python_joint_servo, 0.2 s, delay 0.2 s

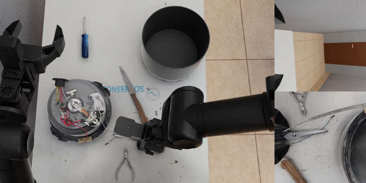R joints -97 -27 124 -116 -97 42 -18, 311 -30 17, 6 25 -97, 97 -24 0, 33. L joints -16 10 3 -134 10 71 -4, 584 233 282, 95 -12 -28, -13 -99 -3, 94. Camera 211 -11 1018, 24 0 -97, -1 -100 0
right.servo_j([-1.693, -0.470, 2.166, -2.029, -1.690, 0.736, -0.306])
right.gripper.move(0.033)
left.servo_j([-0.272, 0.169, 0.044, -2.346, 0.171, 1.246, -0.064])
left.gripper.move(0.094)

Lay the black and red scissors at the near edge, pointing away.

right.servo_j([-1.730, -0.495, 2.148, -2.067, -1.728, 0.761, -0.315])
right.gripper.move(0.000)
